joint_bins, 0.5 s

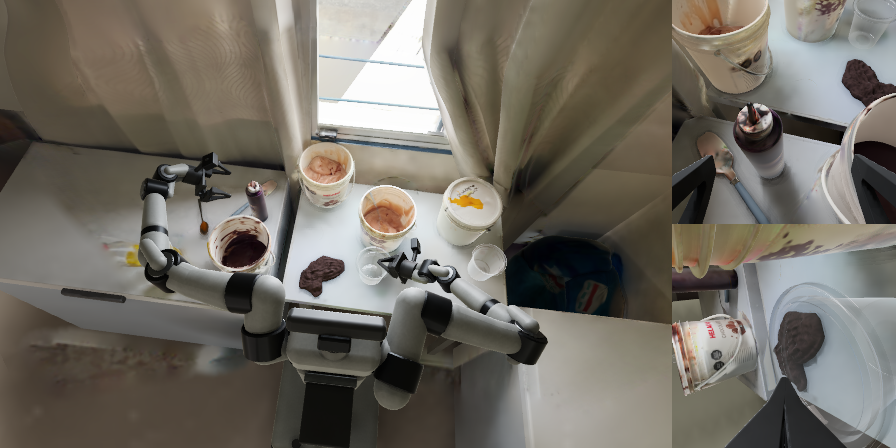R joints -13 86 -44 -128 124 23 -6, 338 -125 140, 36 78 -51, -17 -48 -86, 0. L joints -42 67 -31 -62 42 -14 -91, 482 391 292, 19 -79 -58, -97 -23 0, 85. Camera -164 -1 1346, 46 3 -89, 11 -99 2

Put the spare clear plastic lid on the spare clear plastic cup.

137 186 112 112 51 73 58 0 128 128 128 128 128 128 128 243
